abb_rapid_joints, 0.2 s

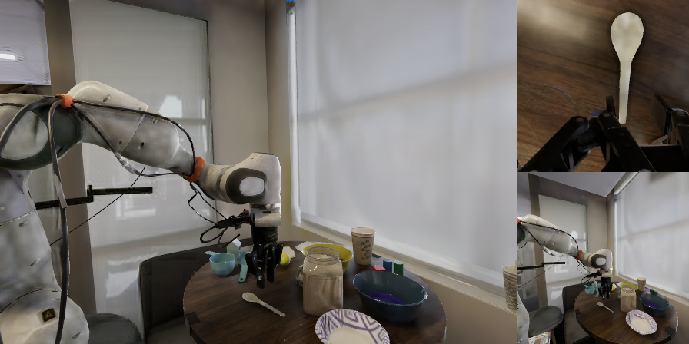R joints 27 -11 -21 -130 -6 118 77, 477 35 77, -2 0 -100, 92 39 -2, 40. Camera 167 -556 418, 45 89 -6, 89 -45 -3
MoveAbsJ [27.0,-11.2,-21.5,-130.2,-5.9,118.0,77.2], vmax, fine, tool0;
g_MoveTo 40.4;

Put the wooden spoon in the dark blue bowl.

MoveAbsJ [26.9,-12.1,-21.0,-131.7,-6.4,119.7,78.6], vmax, fine, tool0;
g_MoveTo 40.1;
